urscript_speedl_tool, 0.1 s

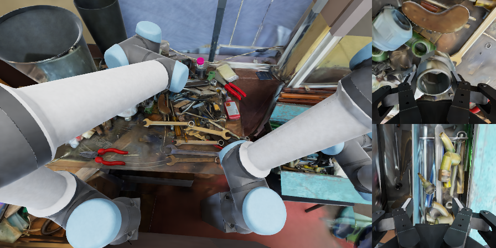R 627 729 226, 0 100 0, -7 0 -100, 60. L -167 567 440, -22 97 -11, 45 0 -90, 49. Camera 706, 2 88 48, 100 -3 0

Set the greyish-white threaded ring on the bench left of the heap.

speedl(in_tool([0.000, 0.000, 0.000, 0.00, 0.00, 0.00]), a=5) # right
rq_move(76) # right
speedl(in_tool([-0.021, 0.001, 0.010, 0.01, -0.01, 0.05]), a=5) # left
rq_move(228) # left
